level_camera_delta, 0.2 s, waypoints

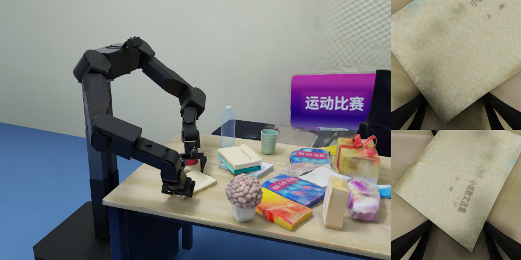R -55 807 1476, 17 80 58, 96 0 -28, 76. L -13 807 1655, 6 93 -37, -99 0 -15, 78. Camera 820, 0 34 94, 100 0 0

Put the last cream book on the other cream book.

R500499511503499499497 L498494497499501500498
